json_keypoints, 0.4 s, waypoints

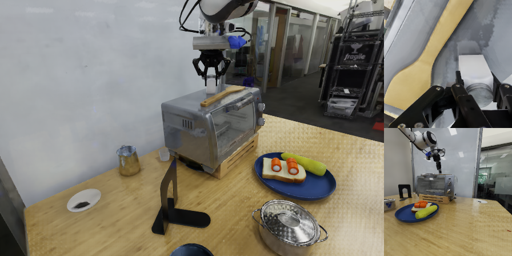R 776 -26 287, 14 -16 -98, 76 65 0, 35. Camera 307 530 422, 66 -63 -41, -70 -71 -3
{"arm": {"points": [759.0, -6.4, 404.5, 755.1, -43.9, 287.3, 796.7, -8.1, 287.3]}}

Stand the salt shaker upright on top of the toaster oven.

{"arm": {"points": [757.7, -6.0, 403.6, 743.6, -52.0, 286.6, 804.2, 0.2, 286.1]}}
